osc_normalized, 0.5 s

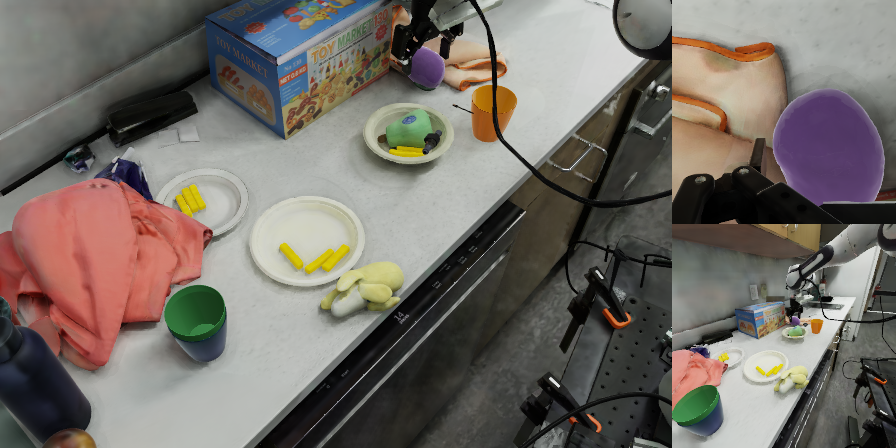R 644 -365 40, -2 1 -100, 44 90 0, 88. Camera 247 611 802, 34 -55 -77, -86 -52 -1

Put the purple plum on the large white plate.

[0.001, 0.004, -0.001, 0.000, -0.001, -0.005, -0.99]
